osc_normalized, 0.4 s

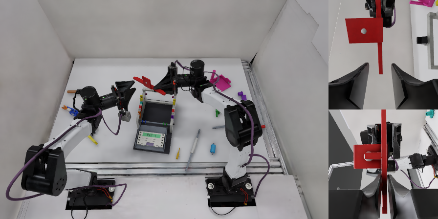R 348 12 282, -3 100 -4, -15 -4 -99, 8. L 360 113 277, 39 -92 -2, -13 -4 -99, 39. Camera -170 -14 946, 53 -1 -85, -1 -100 0

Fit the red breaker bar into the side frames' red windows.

[0.001, 0.002, -0.003, 0.002, 0.008, -0.006, 1.00, 0.000, 0.000, 0.000, 0.000, 0.000, 0.000, 0.19]
